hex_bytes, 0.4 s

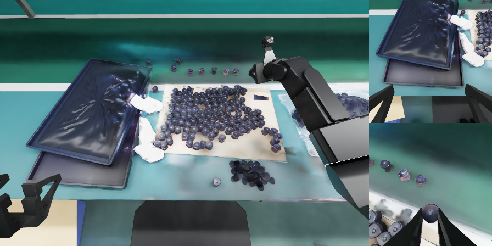R 263 455 482, -23 70 67, 94 -1 33, 20. L -298 322 59, 0 70 71, 100 0 0, 99. Base. Camera 522, -1 87 49, 100 1 0

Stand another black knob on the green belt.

8DE8D09D481E80A7F2DC480080080080080080001D800800800
